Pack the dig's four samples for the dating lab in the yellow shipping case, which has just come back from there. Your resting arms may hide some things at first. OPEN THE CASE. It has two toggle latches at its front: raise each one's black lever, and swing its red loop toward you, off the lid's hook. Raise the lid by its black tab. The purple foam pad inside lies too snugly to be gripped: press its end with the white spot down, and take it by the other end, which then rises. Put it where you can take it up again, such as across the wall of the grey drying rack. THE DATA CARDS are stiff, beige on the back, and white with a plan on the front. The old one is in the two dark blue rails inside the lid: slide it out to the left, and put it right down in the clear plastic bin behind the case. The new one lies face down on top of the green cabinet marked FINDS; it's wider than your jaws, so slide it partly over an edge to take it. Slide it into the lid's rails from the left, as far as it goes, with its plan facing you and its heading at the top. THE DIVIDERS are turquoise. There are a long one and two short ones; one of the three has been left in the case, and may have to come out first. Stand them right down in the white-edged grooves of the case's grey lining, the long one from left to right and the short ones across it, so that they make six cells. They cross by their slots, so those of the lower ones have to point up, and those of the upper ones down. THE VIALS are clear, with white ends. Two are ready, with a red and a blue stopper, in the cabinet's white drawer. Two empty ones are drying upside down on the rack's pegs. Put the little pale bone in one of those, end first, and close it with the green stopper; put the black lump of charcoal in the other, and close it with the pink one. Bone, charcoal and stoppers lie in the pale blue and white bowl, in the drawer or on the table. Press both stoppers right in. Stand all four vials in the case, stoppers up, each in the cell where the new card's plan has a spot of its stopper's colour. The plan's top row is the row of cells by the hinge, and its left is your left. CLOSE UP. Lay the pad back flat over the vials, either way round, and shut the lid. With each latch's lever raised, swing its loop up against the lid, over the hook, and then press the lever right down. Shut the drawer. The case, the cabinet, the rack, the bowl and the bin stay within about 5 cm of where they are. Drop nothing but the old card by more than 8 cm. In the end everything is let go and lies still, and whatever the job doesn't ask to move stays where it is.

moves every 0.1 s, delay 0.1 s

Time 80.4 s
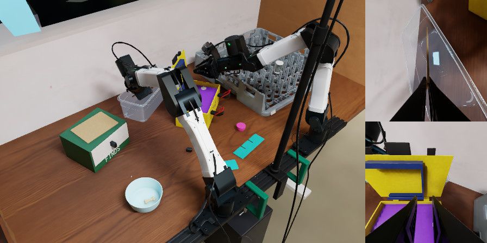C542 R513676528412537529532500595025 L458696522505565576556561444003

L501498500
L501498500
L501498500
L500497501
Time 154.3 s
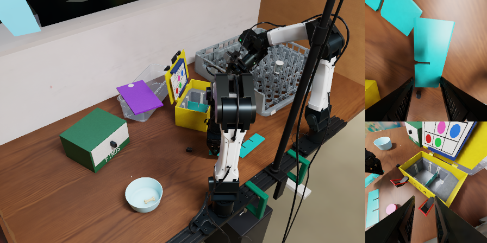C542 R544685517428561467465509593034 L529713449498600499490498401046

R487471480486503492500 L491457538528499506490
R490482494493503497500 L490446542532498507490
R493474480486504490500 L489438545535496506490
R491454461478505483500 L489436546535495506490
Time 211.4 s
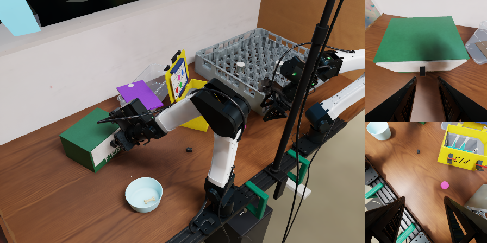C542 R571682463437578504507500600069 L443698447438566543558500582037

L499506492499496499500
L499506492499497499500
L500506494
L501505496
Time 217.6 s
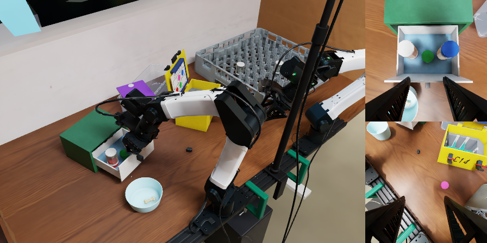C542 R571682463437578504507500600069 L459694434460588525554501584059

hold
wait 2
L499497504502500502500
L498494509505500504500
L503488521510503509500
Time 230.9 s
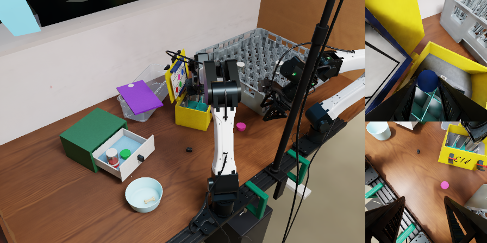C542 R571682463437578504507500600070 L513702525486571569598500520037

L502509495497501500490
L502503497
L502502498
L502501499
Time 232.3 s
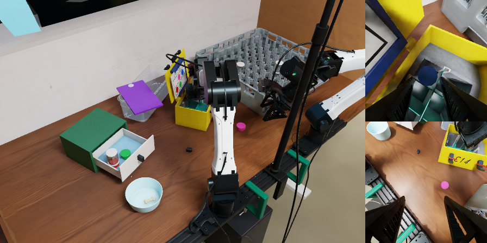C542 R571682463437578504507500600070 L514707520487578562598502519047

L498434485500491502515
L494431474495481505515
L485436458493469511507
L478442449494460517500
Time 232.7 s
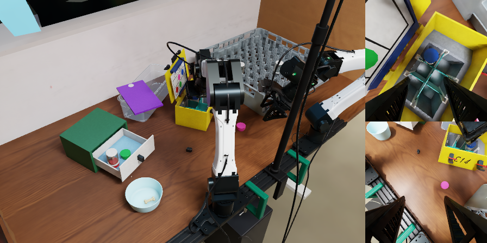C542 R571682463437578504507500600070 L514697506480587544596508529062

L460445446500453519500
L444444450506449520500
L428451458513447514500
L417460463517446509500
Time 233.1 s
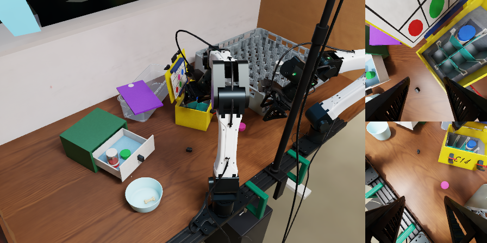C542 R571682463437578504507500600070 L507689488455587520578526557062

L411472465519448503500
L415480465519451498500
L421485463519456496500
L426489461519459494500
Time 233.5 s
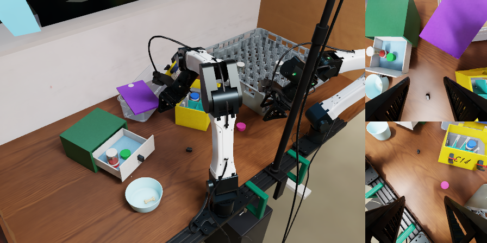C542 R571682463437578504507500600070 L475687472449586501531518593062

L434492456518463494500
L438492453517465495500
L447491445514467497500
L454491438511468499500
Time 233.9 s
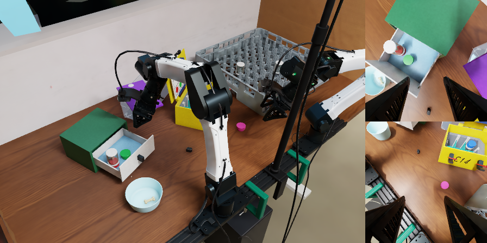C542 R571682463437578504507500600070 L454688454458590492493505600062

L465494440507473501500
L474498442503478502500
L482503463502486503500
L486507481502493504500
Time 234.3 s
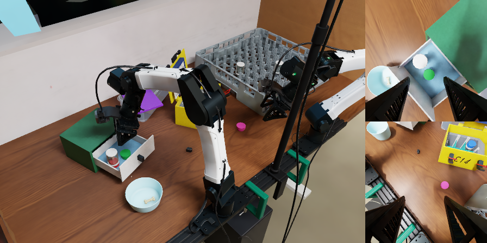C542 R571682463437578504507500600070 L444691435463591485468503595062

L492502493502496504500
L495498495501497502500
L495494495501498502500
L495494496501498503500
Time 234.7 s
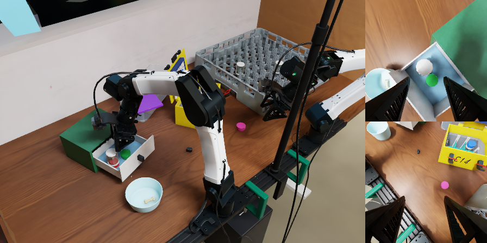C542 R571682463437578504507500600070 L443693435462591485467502594062

L495494496501498503500
L496494496501498503500
L497494496501498502500
L498494497
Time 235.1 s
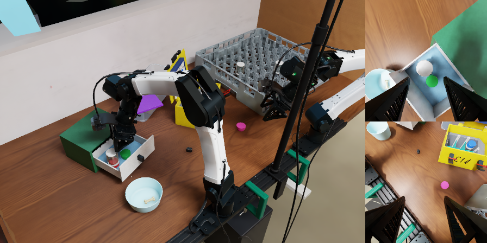C542 R571682463437578504507500600070 L442693434462591485466501594062

L498494498
L499495499
L499497499
hold
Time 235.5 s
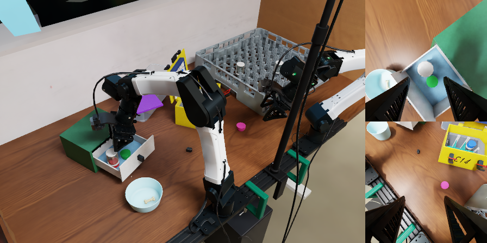C542 R571682463437578504507500600070 L442691434461591486466500594062

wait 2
L497505499
L495510497
L494517495
L495522493
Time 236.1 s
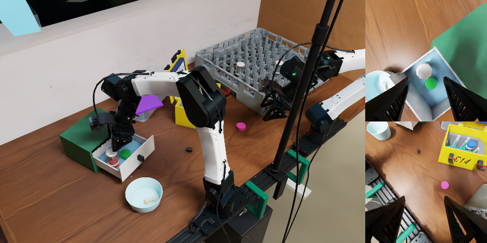C542 R571682463437578504507500600070 L440692433458590487464497593062

L495524494497501498500
L497526494497502497500
L499522496496502496500
L502520497496502495500
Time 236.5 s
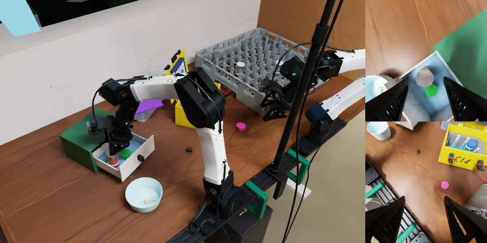C542 R571682463437578504507500600070 L438695432457589487463495593062

L502516499496502495500
L502515499497502496500
L502515499497502496460
L502515499497502496460
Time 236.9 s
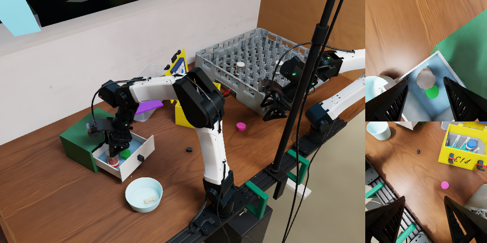C542 R571682463437578504507500600070 L438696432457589487464496593041

L502513499497501496460
L502509499498501497478
L503509498498501497493
L503508498498500497500
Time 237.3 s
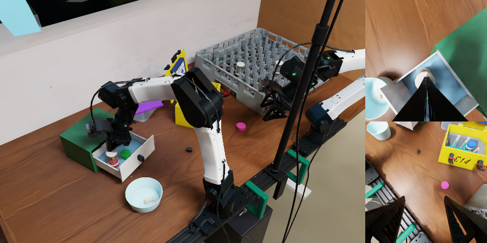C542 R571682463437578504507500600070 L437697432457589487465497594000

L504509498498500497500
L503509498498500497500
L504509498498500497500
L504509498498500497500
L504509498498500497500
L504509498498500497500
L504509498498500497500
L504509498498500497500
L503507498498500497540
L503505499498500497540
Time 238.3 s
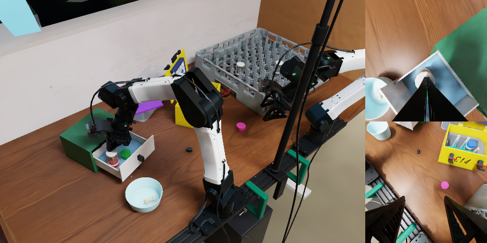C542 R571682463437578504507500600070 L437697431457589486465498594016

L502504501499500496540
L501501503500501497521
L500499504501501498512
L500496504
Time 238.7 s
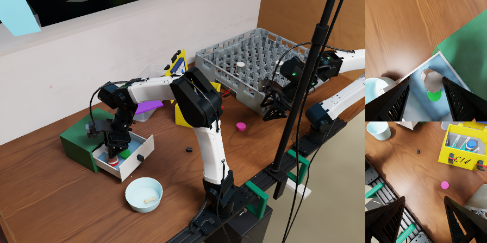C542 R571682463437578504507500600070 L437697431458589484465500593059

L500496505
L499497505
L499501505
L500504504
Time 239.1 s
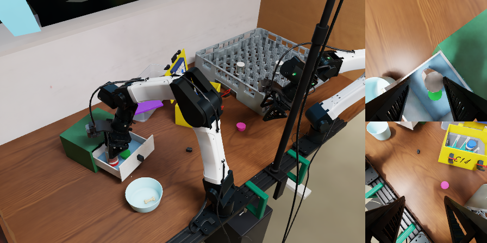C542 R571682463437578504507500600070 L438697431459590484465500594059

L502508502
L503512501
L505511500
L507510499500500496500
L508510498499500495500
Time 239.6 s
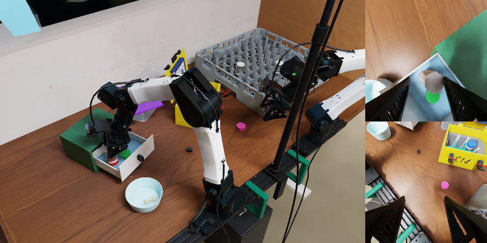C542 R571682463437578504507500600070 L436698432456589486465498594059

L508509498500500495500
L507509499500500496500
L507509499500500496500
L507509499500500496500
L507509499500500496500
L507506498500500496500
L507504498500500496500
L507501498500500496500
L507498497500500496500
L506496497500500497500
L505494498
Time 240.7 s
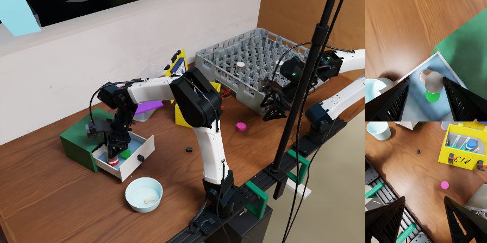C542 R571682463437578504507500600070 L437698432458589485465499594060

L504494498
L503495499
L502495500
L503495500
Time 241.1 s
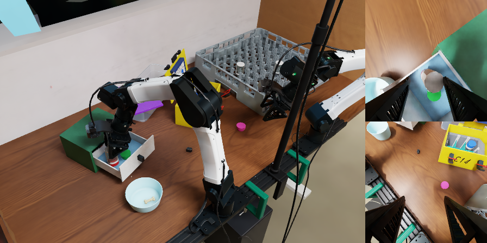C542 R571682463437578504507500600070 L438697431459590485465500594060

L503495501
L503495501
L502495501
L502495501
L504491501
L505487501
L504488501
L502489503
L500489504
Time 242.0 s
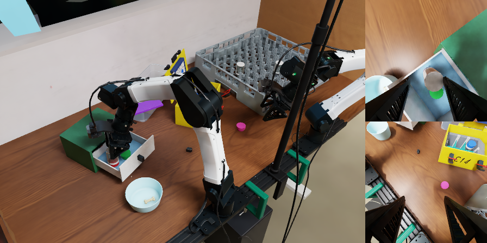C542 R571682463437578504507500600070 L439697430460590483465502594060

L500489504
L500489504
L500489504
L499490505503500502500
L498490505503500502500
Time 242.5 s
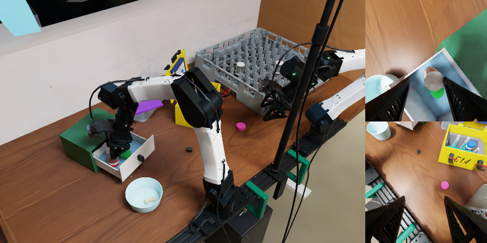C542 R571682463437578504507500600070 L440697430461591483465502594060

L497490505503500502500
L497491504502500502500
L496492504502500503500
L497493502501500503500
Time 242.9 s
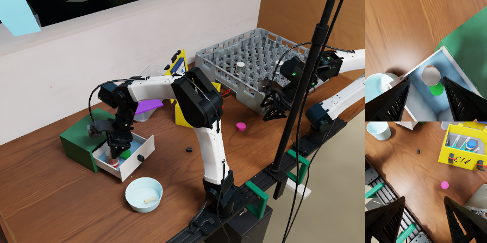C542 R571682463437578504507500600070 L440696430462591484465501594060

L498495501
L498497501
L498499501
L498499501
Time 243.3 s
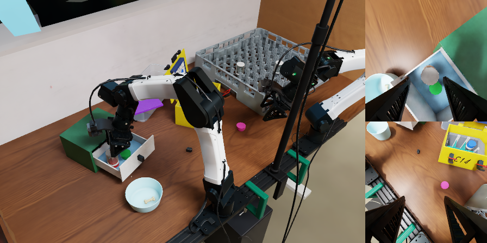C542 R571682463437578504507500600070 L440695430461591485465500594060

hold
hold
hold
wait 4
L498507500500500500506
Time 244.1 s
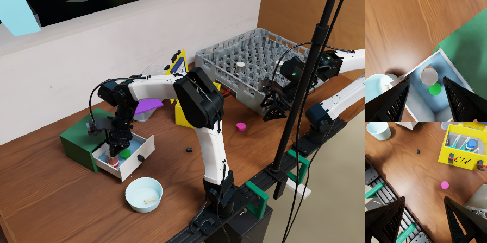C542 R571682463437578504507500600070 L439694430460591485465500594060

L497512502500500500506
L499519502
L502526500498500497500
L505527497496500495500
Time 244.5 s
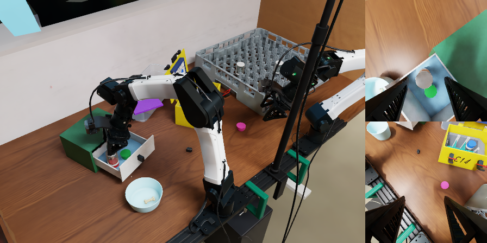C542 R571682463437578504507500600070 L436693433455588489465494593065

L509528494495500493500
L510525493495500493500
L510523493496500493500
L510523493496500493500
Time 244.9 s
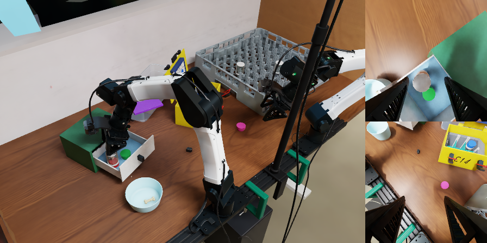C542 R571682463437578504507500600070 L435695433455589488465495593065

L510523494496500493500
L509519495497500494500
L506511497498500497500
L504504498
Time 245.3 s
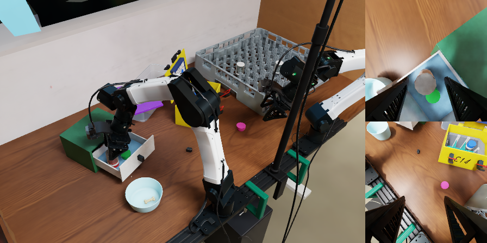C542 R571682463437578504507500600070 L437700431460590485464500593065

L502501500
hold
hold
L500499501500500500460
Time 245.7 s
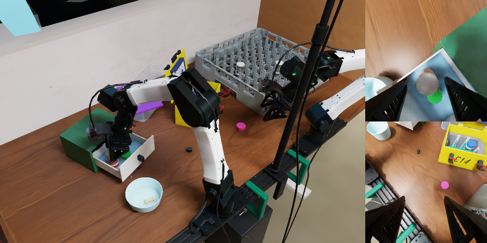C542 R571682463437578504507500600070 L438700431460590485464500593065

L500499500500500500460
L500499501500501500460
L500499501500501500463
L500499501500501500462
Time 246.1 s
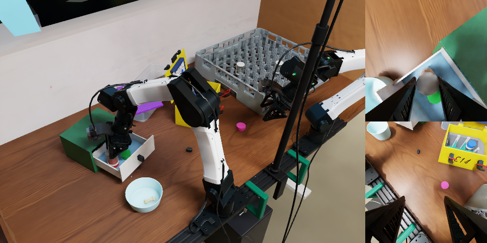C542 R571682463437578504507500600070 L438700431460590485464500593038

L500499501500501500462
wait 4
R496497500498502500500 L500491501
R492494500495504501500 L500482500
R483486501488508503500 L498467502
R474476501481512506500 L494453504503500503490
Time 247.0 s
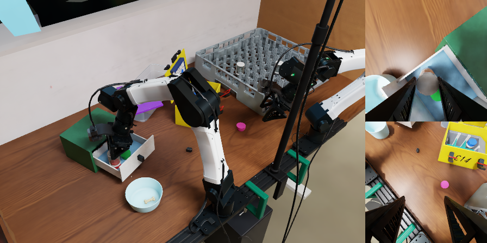C542 R570682464439579504511503599070 L441699429465592481464506593038

R465467501474515508500 L494442511508499507490
R462466500468515508500 L498438515513499508490
R459464502463516508500 L519438534529499509490
R459462502460515508500 L536439551544498509490
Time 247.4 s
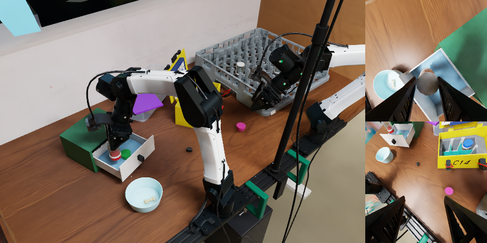C542 R558673468433574497528530591070 L442685432462592488465498594038

R458460503457514509500 L556447563553501503490
R459460504456513509500 L569461563554506493490
R462458507454512509500 L575473562553512486490
R464458509453511508500 L579476562551516482490
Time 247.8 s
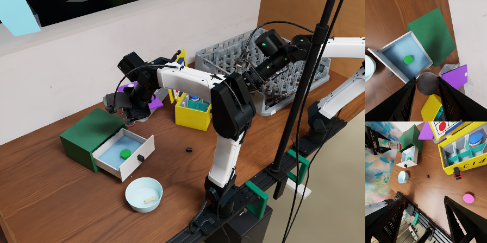C542 R544664473425563482539565565070 L459670451457582539472447580038

R468458513453509508500 L584470558550521481490
R471458516452507507500 L586462555549525481490
R476459519454505505500 L587454546547528480490
R480460520456503504500 L587450538545530480490
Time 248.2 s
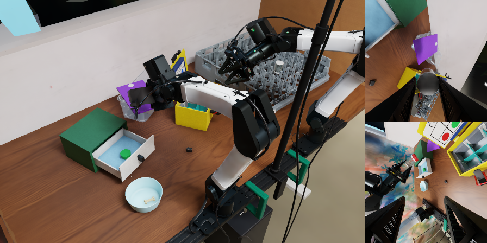C542 R533653483416546469539589525070 L481659470478551583481414548038

R486463519461502504500 L584455524537529477490
R490467519466501503500 L581464513529528475490
R495474513473499501500 L562478504517522476490
R497479510479498501500 L545488499509517478490
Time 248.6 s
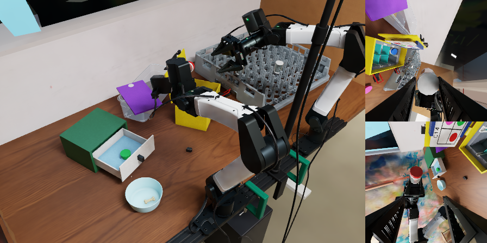C542 R529645491413531461537593491070 L504646479509517598475405519038

R493486501487498501500 L526494497503510485490
R487490494493498502500 L516494496502507491490
R480496489496498501500 L511493496502505495490
R475500486497498501500 L509493496503504497490
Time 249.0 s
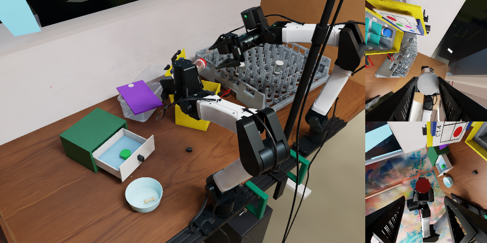C542 R526643491413525457535592483070 L509646479516515598465408520038

R474503488 L508493496503503499490
R476503492 L507493496503503499490
R484501497 L506494497502503500490
R491498501 L504497499
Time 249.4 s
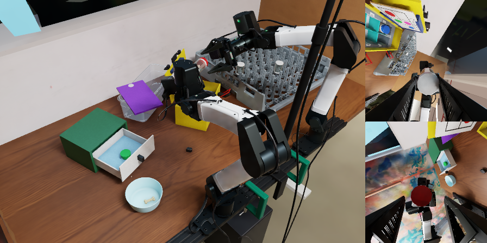C542 R519646487414525455536591481070 L510645478518512598464408518038

R494495503
R495494502
R495494502
R496494502
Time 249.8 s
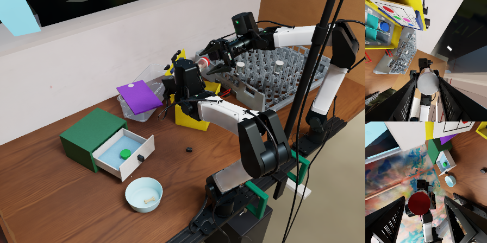C542 R518646487414525456536591480070 L511645478520512597464408519038

R496495501
R498497500
hold
hold
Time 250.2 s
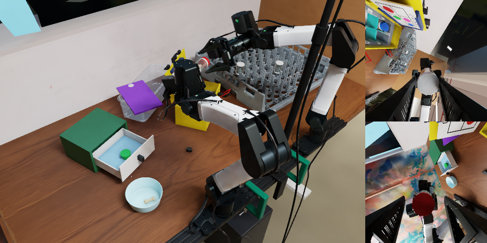C542 R518644487413524457535592481070 L511645478520512597464408519038

hold
R502498502500500500482
R504497504500500500482
R504497504500500500491
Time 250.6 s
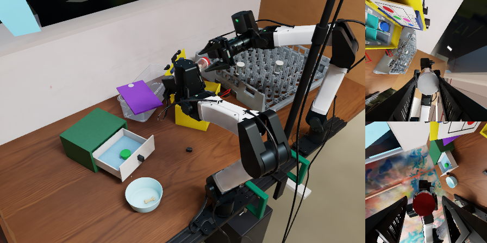C542 R517644487413524457535592481053 L511645478520512597464408519038

R503499501
R503500501
R503501501
R504501501
R504501501
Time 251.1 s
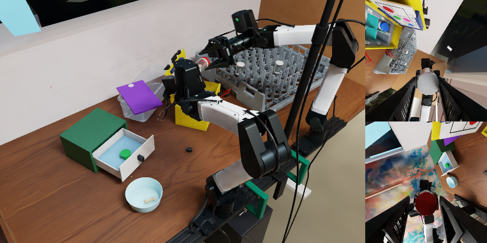C542 R517643487413524457535592481053 L511645478520512597464408519038

R503500501
R503499501
R502499500
R502498499
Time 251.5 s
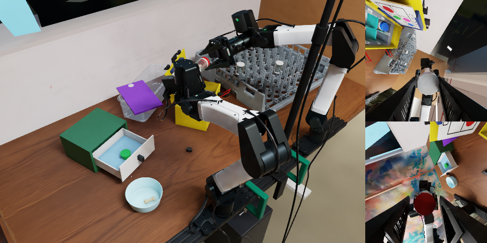C542 R518644488413525457536591481053 L511645478520512597464408519038

R501499498
hold
hold
hold
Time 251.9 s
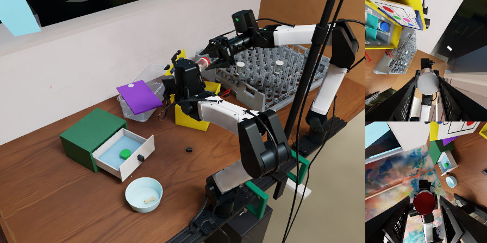C542 R518644488413524456535592481053 L511645478520512597465408519038

R500499500500500500460
R500499500500500500460
R500499500500500500464
R500499500500500500464
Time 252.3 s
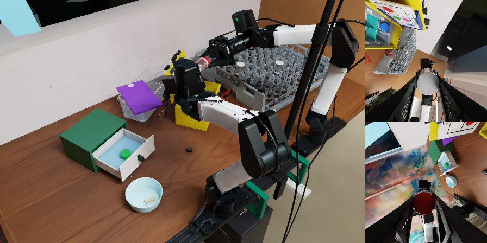C542 R518644488413525456536591481038 L511645478520512597465408518038

R500498500500500500464
hold
hold
hold
